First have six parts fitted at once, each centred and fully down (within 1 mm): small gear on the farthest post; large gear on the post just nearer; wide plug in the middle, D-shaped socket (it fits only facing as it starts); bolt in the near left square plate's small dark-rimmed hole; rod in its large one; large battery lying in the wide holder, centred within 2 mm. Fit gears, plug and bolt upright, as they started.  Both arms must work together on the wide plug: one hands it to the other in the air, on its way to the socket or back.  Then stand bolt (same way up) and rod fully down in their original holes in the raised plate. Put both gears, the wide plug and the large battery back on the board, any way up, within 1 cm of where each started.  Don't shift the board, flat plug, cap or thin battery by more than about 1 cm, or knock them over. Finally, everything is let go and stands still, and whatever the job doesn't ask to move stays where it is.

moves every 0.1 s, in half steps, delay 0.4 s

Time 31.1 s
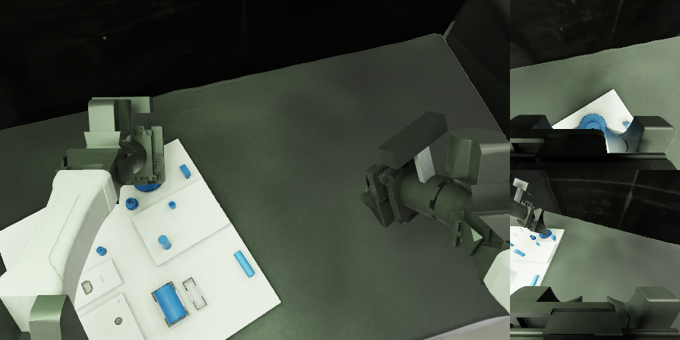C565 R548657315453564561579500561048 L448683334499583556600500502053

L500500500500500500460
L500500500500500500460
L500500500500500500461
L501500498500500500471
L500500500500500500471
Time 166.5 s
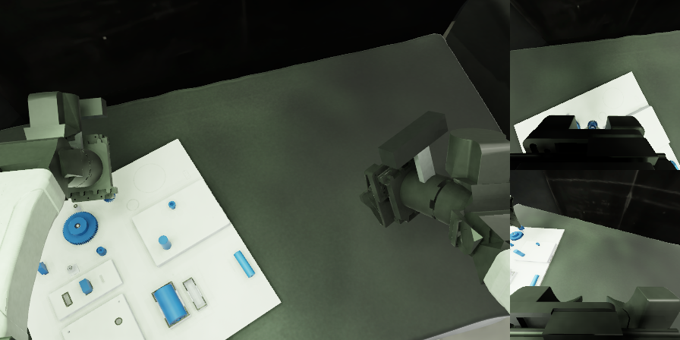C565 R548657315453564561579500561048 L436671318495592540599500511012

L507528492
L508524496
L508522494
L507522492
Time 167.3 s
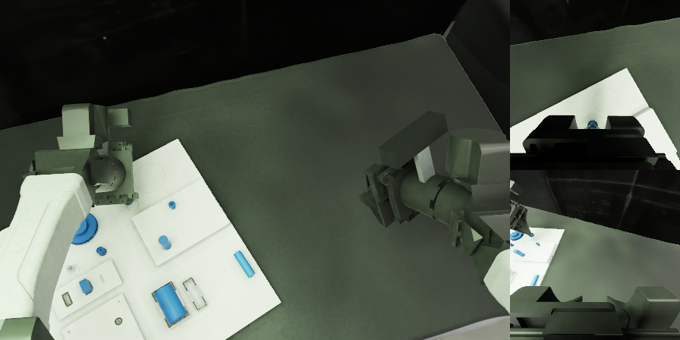C565 R548657315453564561579500561048 L441680320497591541600500507012

L508512496
L508508494
L508506494
L508502496
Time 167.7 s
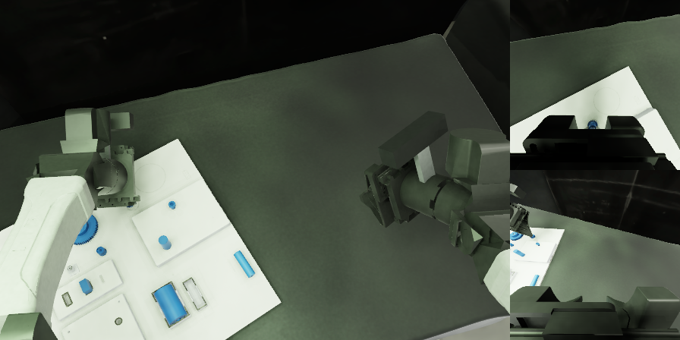C565 R548657315453564561579500561048 L441682320497591541600500507012

L508502496
L508502496
L506502496
L505500498
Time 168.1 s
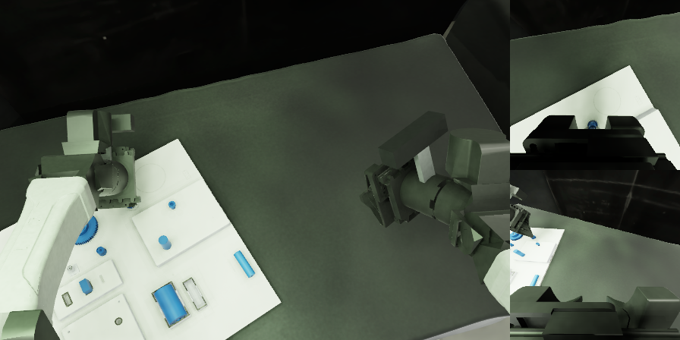C565 R548657315453564561579500561048 L441683319497591541600500507012

L505498498
L505498498
L505490498
L505482498
L505482498500500500514
L504482499500500500514
L504482499500500500513
L501482503
L501482504
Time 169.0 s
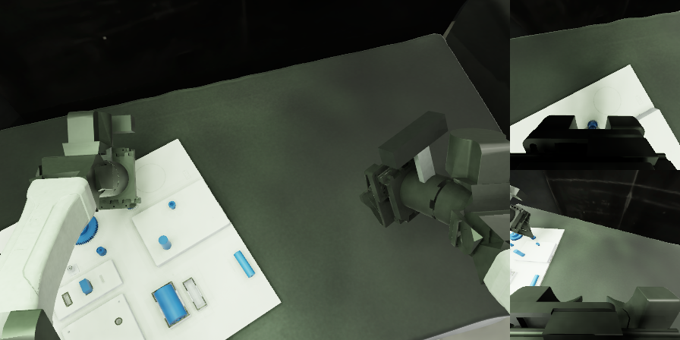C565 R548657315453564561579500561048 L441684319497591540600500507012

L501482504
L500480506
L498474512508500501505
L496468518513500500505
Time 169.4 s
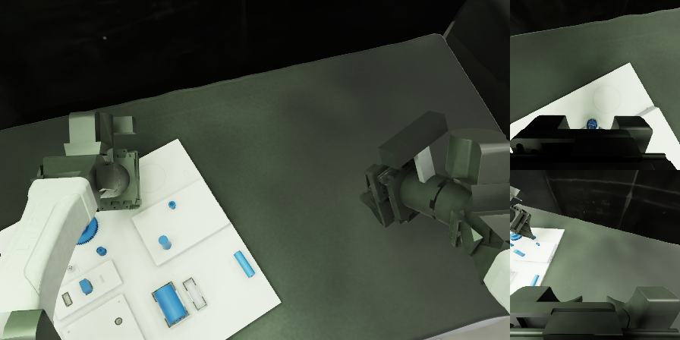C565 R548657315453564561579500561048 L442684318497592539600500507025

L495448520516500502500
L495428520521500501500
L494408521525500501500
L494396521529500502500
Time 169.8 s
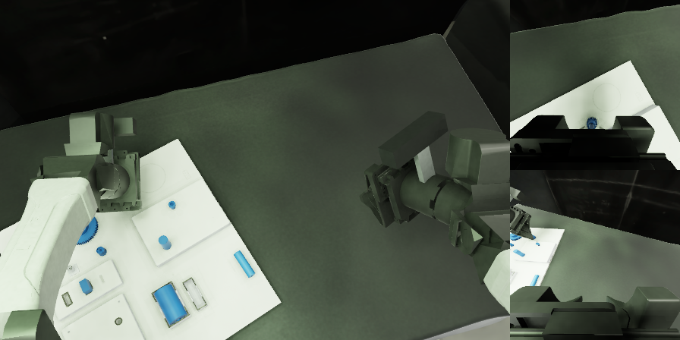C565 R548657315453564561579500561048 L442684318497592538600500507030

L473412503523494502500
L451434483516488502500
L432468463508484501523
L414496450504478499523
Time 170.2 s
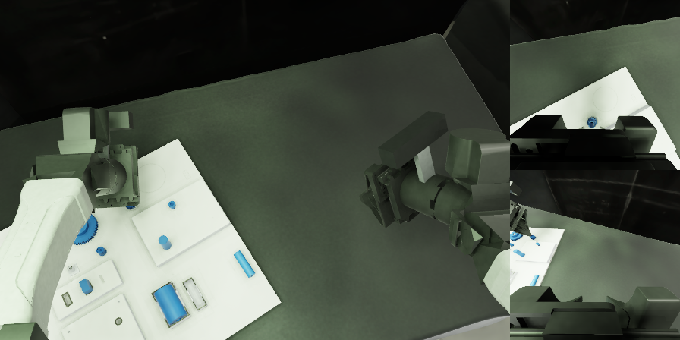C565 R548657315453564561579500561048 L442678319497590543600500507030

L413510448503478499512
L440506460502484501500
L457508472504488499500
L463510478506490500500
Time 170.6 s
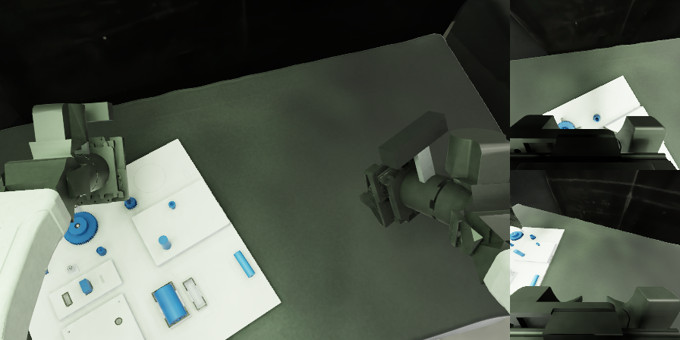C565 R548657315453564561579500561048 L436669317494586551599500511049

L464516475504492499500
L463516474502490501500
L468510478504492499500
L476502485504494499500
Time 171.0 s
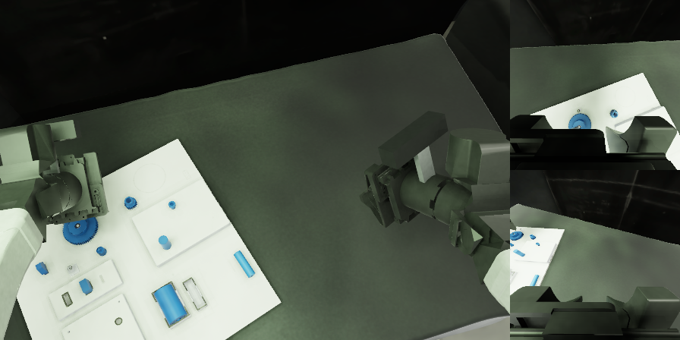C565 R548657315453564561579500561048 L427672312490586550598500519054

L479498486504496499500
L480498491506496500500
L481502489504496499500
L481504487
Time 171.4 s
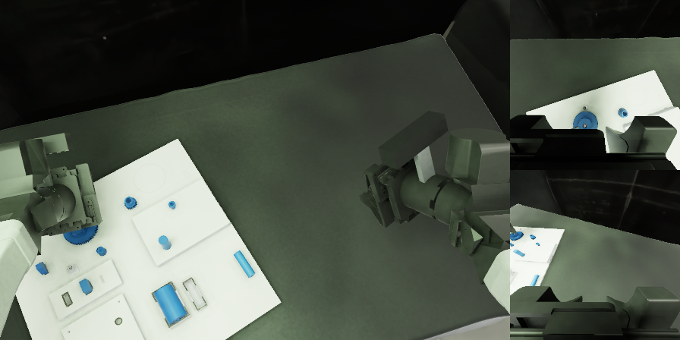C565 R548657315453564561579500561048 L424677309488586549597500523054

L481504489
L484500490
L488498492
L490496492
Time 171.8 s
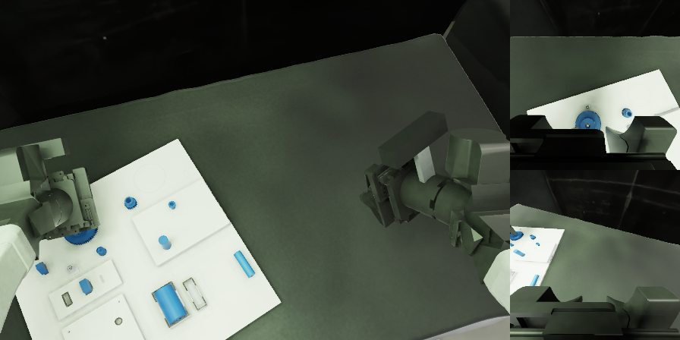C565 R548657315453564561579500561048 L422678308488586549597500525054

L489494494
L489494494
L489494494
L491494495
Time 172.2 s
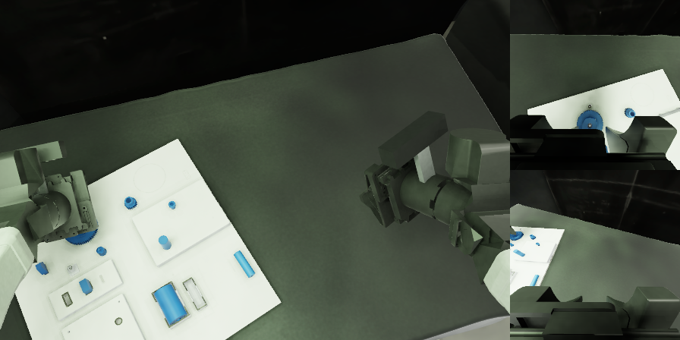C565 R548657315453564561579500561048 L421679307487586549597500525054

L494492498
L497494501
hold
hold
hold
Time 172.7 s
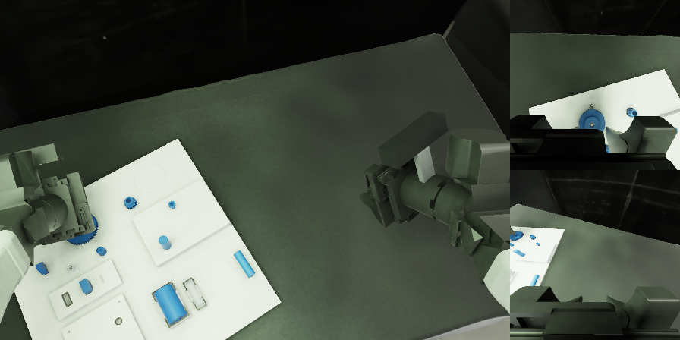C565 R548657315453564561579500561048 L420679307487586550596499526054

hold
L500510500
L499516502
L500520500
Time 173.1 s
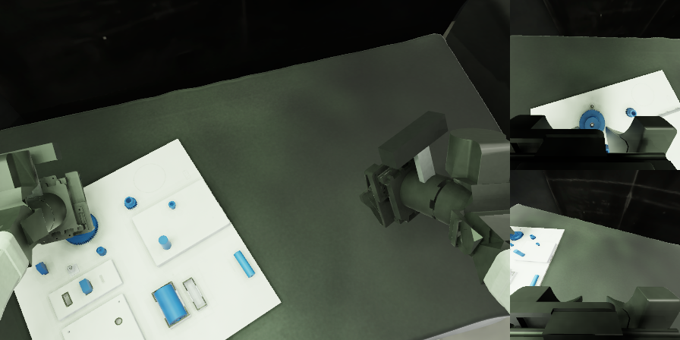C565 R548657315453564561579500561048 L420679307487585551597499526054

L500524500497498501500
L500528500
L500532500
L501534498
L501534496494498500500
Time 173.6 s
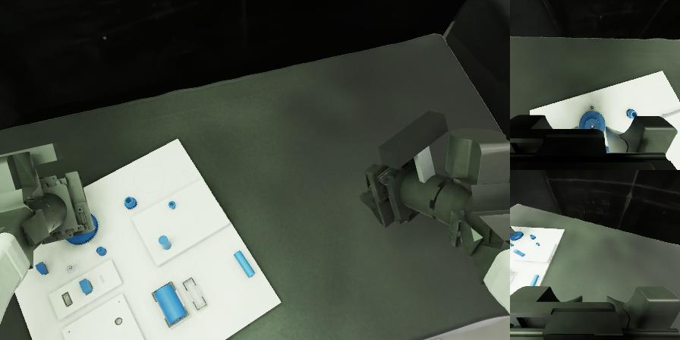C565 R548657315453564561579500561048 L420679308487584552597499526054

L502534494492498499500
L502532494492498499500
L502532494492498499500
L502532494492498499500
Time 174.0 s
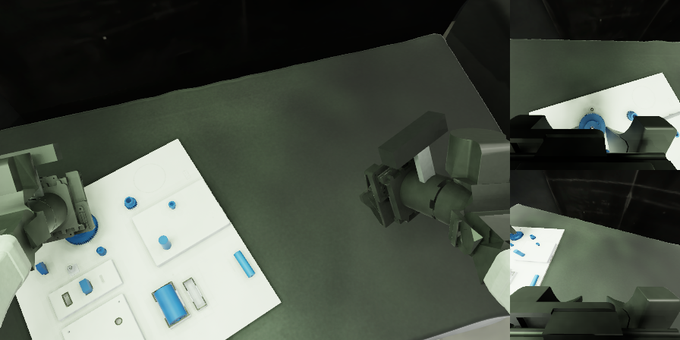C565 R548657315453564561579500561048 L419680308487583554597499526054

L502532494492498499500
L502530494492498499500
L502522494494500500500
L501510498
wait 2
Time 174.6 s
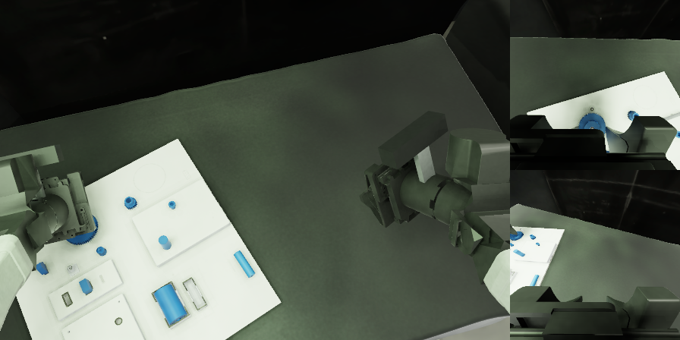C565 R548657315453564561579500561048 L420682308487584553597499526054

hold
L498500499500498500460
L500498500500498500460
L500498500500500500461
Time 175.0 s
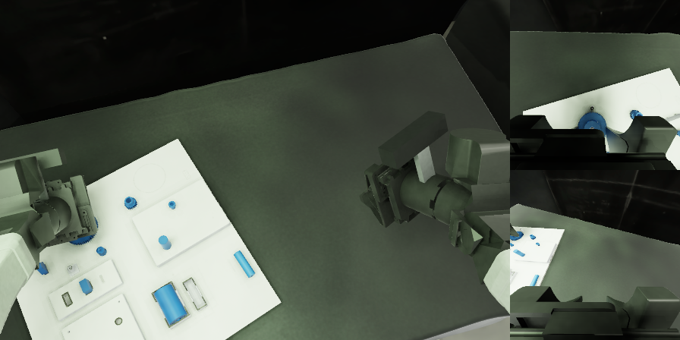C565 R548657315453564561579500561048 L420684307487585551597499526054

L498498499500500500471
L500498500500500500471
L502498501500500500471
L502492501502500501490
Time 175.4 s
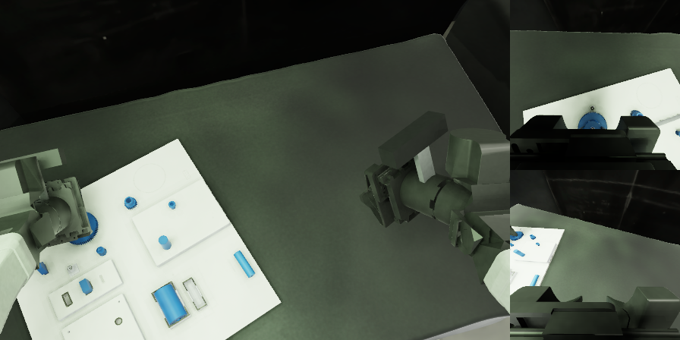C565 R548657315453564561579500561048 L419684307487585551597499526030

L501486503504502499490
L501476503
L501468503506502500490
L502454505510502501490
L502442507514502503490
L502428507516502503490
L500416506520502505490
L500410506521502506490
L499408508521502506490
L520418522514506503490
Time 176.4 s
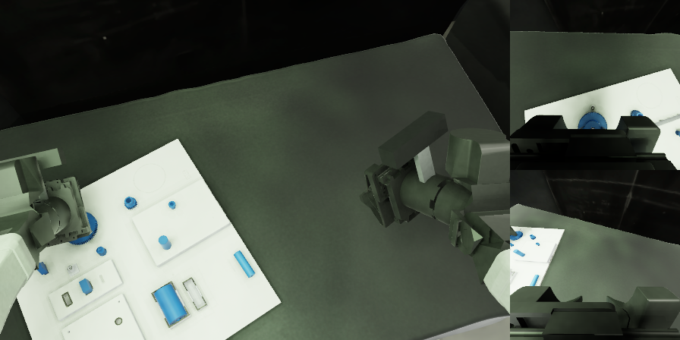C565 R548657315453564561579500561048 L419683307486585551596500526030

L540428538508510501490
L557438561506516502490
L568450582508518503490
L572476577502518501490
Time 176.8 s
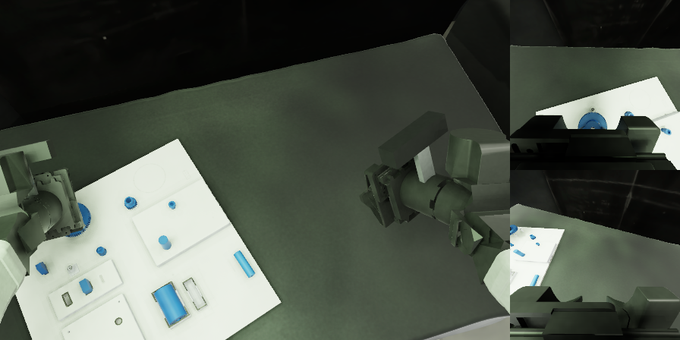C565 R548657315453564561579500561048 L419674308485581556596500526030

L569492567496518499490
L567490568496516499490
L567482573500516500490
L569488574503516499490
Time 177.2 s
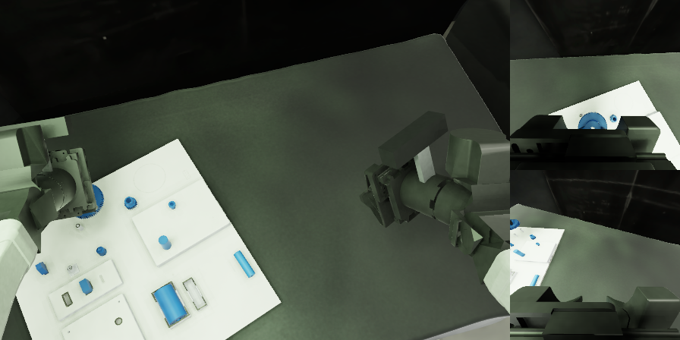C565 R548657315453564561579500561048 L428667315489581557598500518030

L568498571503516499490
L561508560501514498490
L541522540501510498490
L523526525503506499490
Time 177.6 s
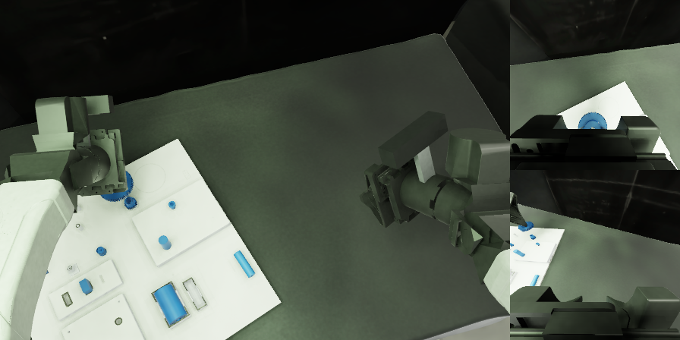C565 R548657315453564561579500561048 L439670325495585553600500509030

L511524517505504498490
L508516513507502498490
L509524503
L510528497
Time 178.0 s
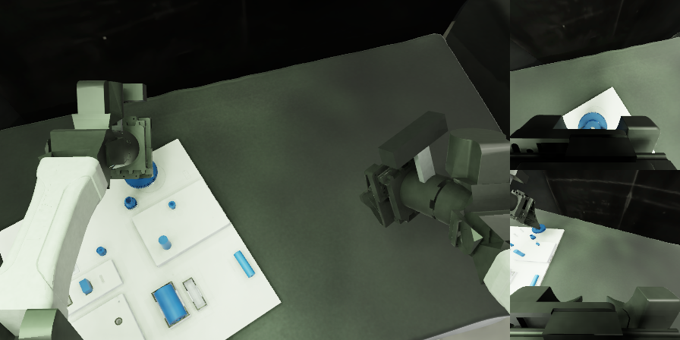C565 R548657315453564561579500561048 L447676332499586550600500502030

L509522499
L510524497
L509526499
L510524497
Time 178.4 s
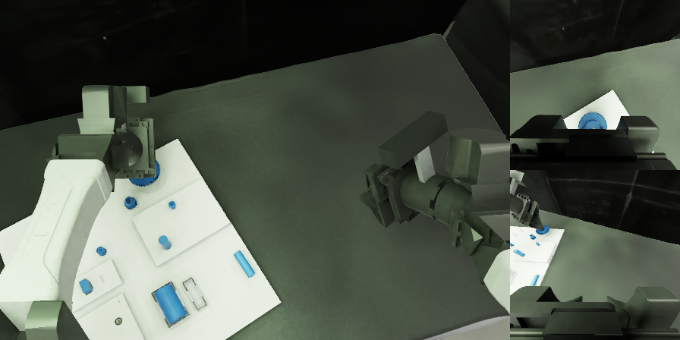C565 R548657315453564561579500561048 L447678334498585553600500502030

L510522497
L510522497
L509518499
L509516499
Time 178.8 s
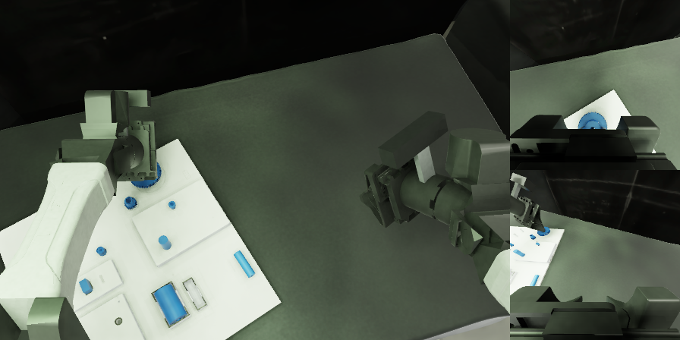C565 R548657315453564561579500561048 L447680334498584554600500502030

L509512499
L509510499
L509508499
L509508499
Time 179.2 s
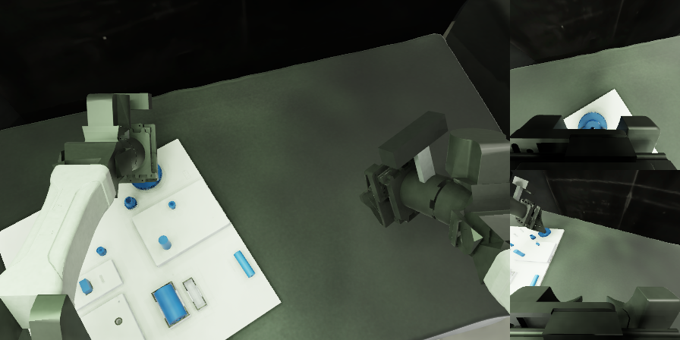C565 R548657315453564561579500561048 L447682334498585553600500502030

L509508499
L507506498
L507504498
L504502499
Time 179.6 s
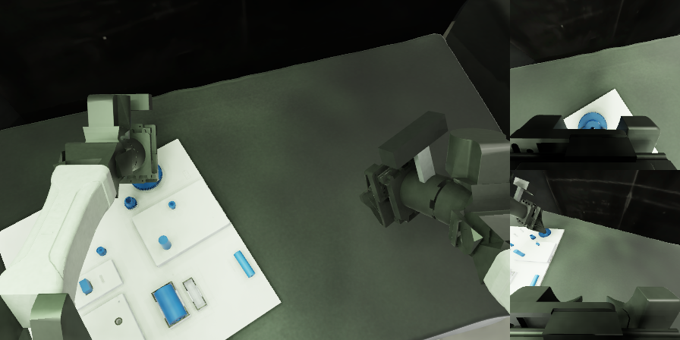C565 R548657315453564561579500561048 L447682334498585553600500502030

hold
hold
hold
L502498501500502500514
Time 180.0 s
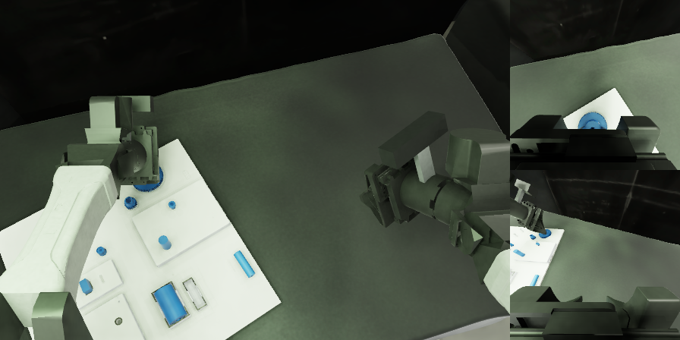C565 R548657315453564561579500561048 L447684334499585553600500502030

L502498501500500500514
L502498501500500500513
hold
hold
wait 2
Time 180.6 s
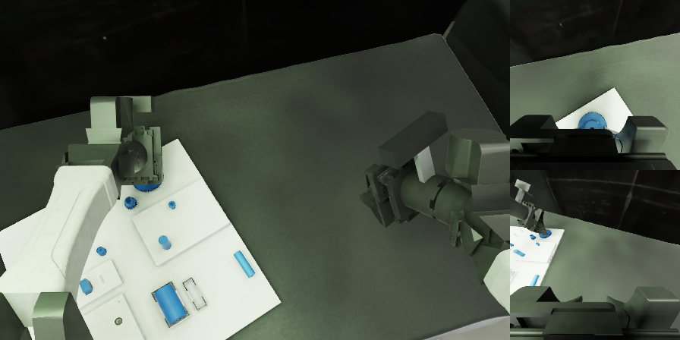C565 R548657315453564561579500561048 L448684334499585553600500502043

hold
L499482502503500499505
L497466503506500500505
L497444508513500500500
L499422510517500500500
L498398512522500499500
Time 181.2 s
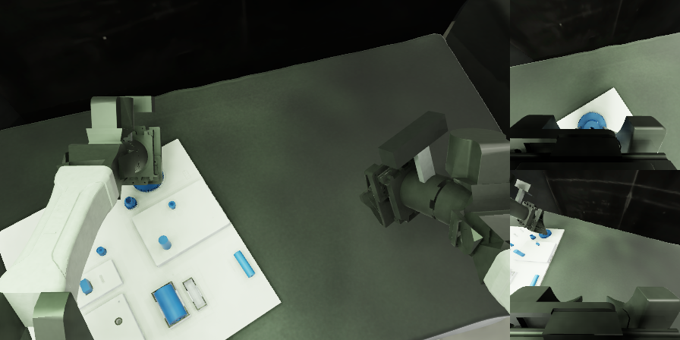C565 R548657315453564561579500561048 L448684334499585553600500502043

L497374514527498501500
L490374486531492503500
L480386455530484504500
L483418453520486503500
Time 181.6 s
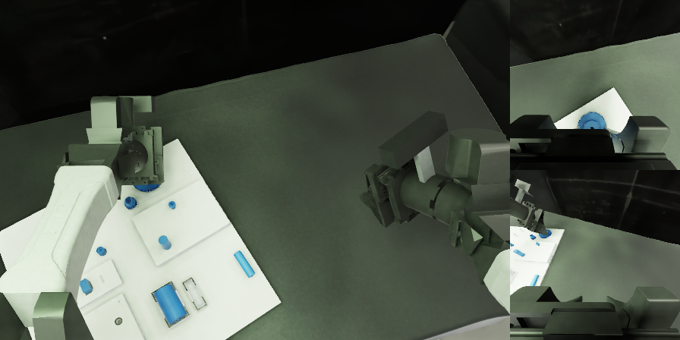C565 R548657315453564561579500561048 L448683334499585553600500502047

L476446443517480506500
L469466434519476507500
L463474408516472508500
L468464435516478508500
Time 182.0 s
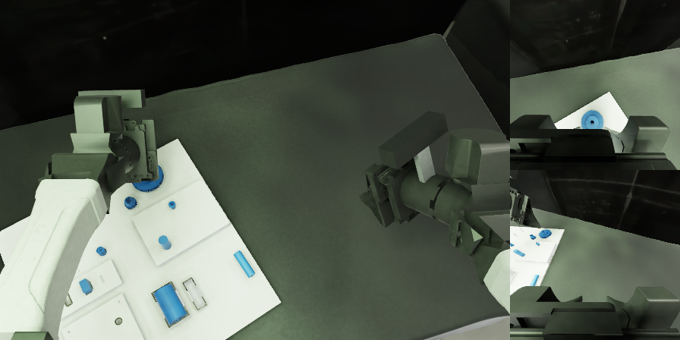C565 R548657315453564561579500561048 L448671331498578563600500504047

L467456439519476507500
L464460434523474508500
L461468412521470507500
L466468435517474506500
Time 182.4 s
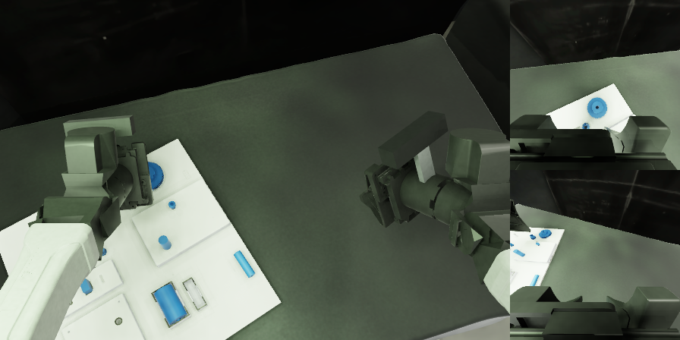C565 R548657315453564561579500561048 L445671320491574566599501512047

L465468437519474507500
L463470432521472507500
L461474412521470507500
L467472437516476508500
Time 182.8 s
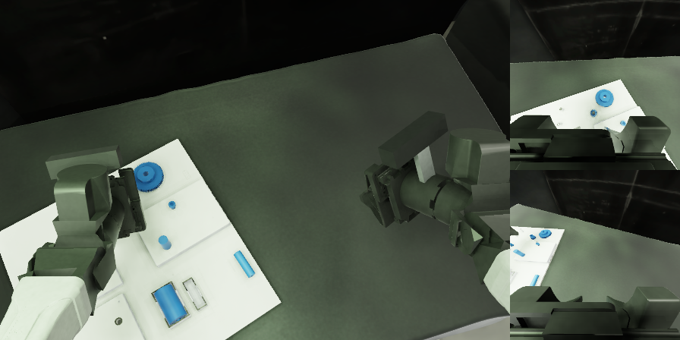C565 R548657315453564561579500561048 L442669309483569571598502521047

L467476437519474507500
L465482430521474507500
L463490413521470507500
L470486436517476506500
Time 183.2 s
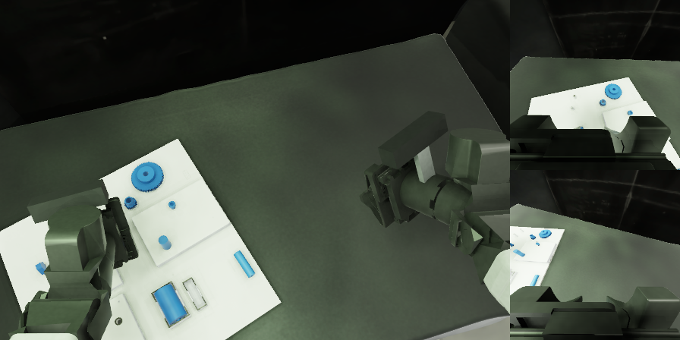C565 R548657315453564561579500561048 L439668298474563573595502532047

L473498450515478505500
L476508460513482505500
L478518456511484506500
L480516461509484505500
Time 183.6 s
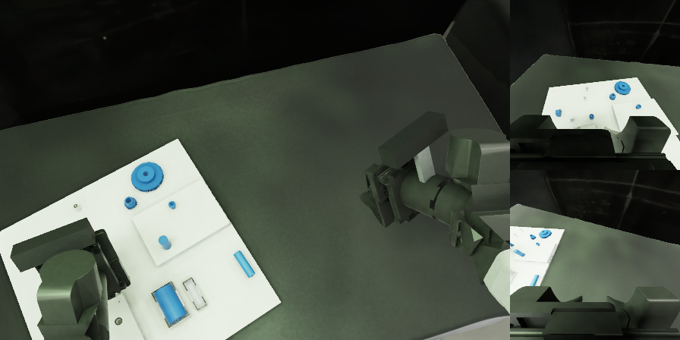C565 R548657315453564561579500561048 L436669287465557575591501541047

L482508468509486505500
L485500476509488503500
L486496480509490503500
L487496483509490503500
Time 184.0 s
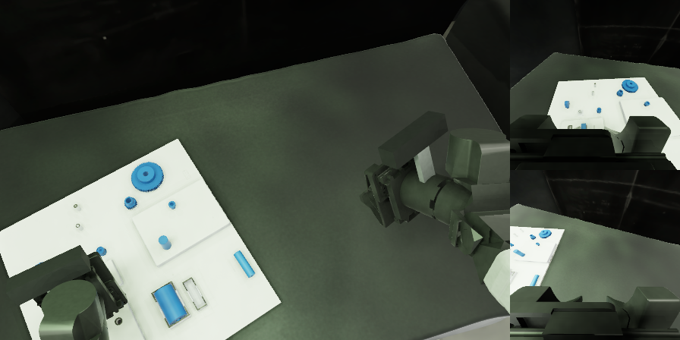C565 R548657315453564561579500561048 L433672281460553575588501547047

L489498483509492503500
L489500483508492503500
L487502483508492503500
L488496487508492503500
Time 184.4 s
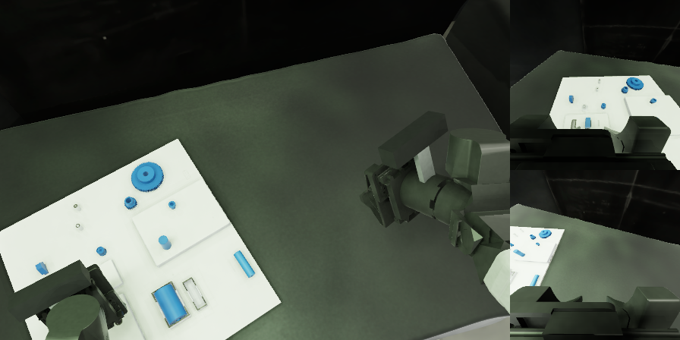C565 R548657315453564561579500561048 L432676278457551574587501550047

L490494488505492504500
L491492490505494504500
L490490492505494504500
L490490492504494501500
